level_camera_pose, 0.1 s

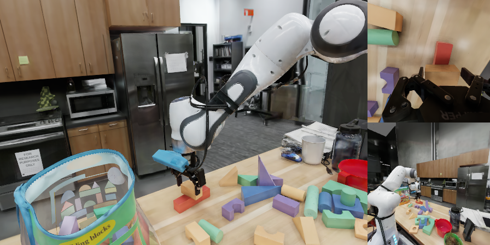R -15 469 711, 0 100 0, -71 0 71, 89. Camera 531, -2 28 96, 100 7 0
R496617428500600500429500571089

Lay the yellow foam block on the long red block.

R497617428500600500429500571089
